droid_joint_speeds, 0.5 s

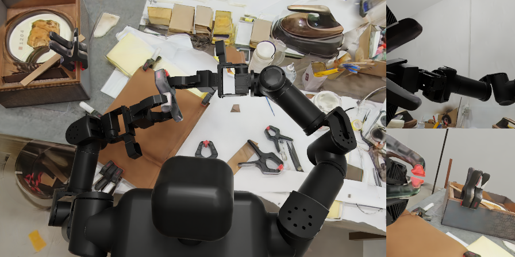R joints -70 -37 66 -87 -140 47 -4, 468 84 255, 4 97 -25, 30 -26 -92, 22. L joints -6 27 -2 -102 -35 -63 -9, 385 62 286, 27 -90 35, 7 -34 -94, 88. Camera -37 5 1167, 36 0 -93, 4 -100 1

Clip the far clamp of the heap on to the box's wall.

[0.01, -0.04, 0.05, -0.07, -0.35, -0.10, -0.30, 1.00, 0.07, 0.01, 0.05, -0.03, 0.00, -0.03, 0.02, 0.40]
